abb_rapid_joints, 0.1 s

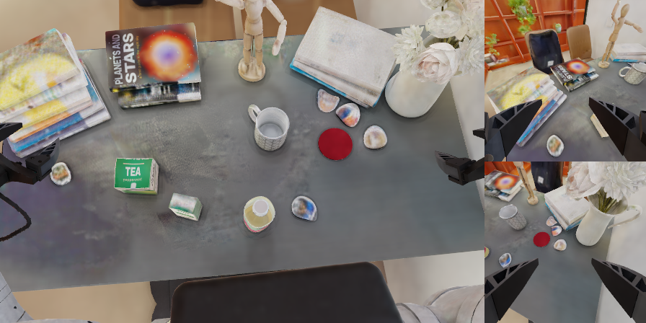R joints -9 39 -13 -126 59 30 27, 265 -411 223, 55 23 -81, 38 -92 0, 89. L joints 105 -70 -137 -114 12 34 -81, 367 387 224, 72 -37 -58, -48 -88 -4, 90. Camera 100 19 877, 26 -3 -96, -10 -100 0
T_ROB_R: MoveAbsJ [-8.7,39.1,-13.2,-126.4,58.7,30.2,26.6], vmax, fine, tool0;
T_ROB_R: g_MoveTo 89.4;
T_ROB_L: MoveAbsJ [104.6,-70.4,-137.1,-113.6,12.4,34.5,-81.3], vmax, fine, tool0;
T_ROB_L: g_MoveTo 89.8;

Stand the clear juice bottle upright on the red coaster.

T_ROB_R: g_MoveTo 89.3;
T_ROB_L: MoveAbsJ [103.7,-66.7,-128.3,-115.0,10.6,32.1,-80.5], vmax, fine, tool0;
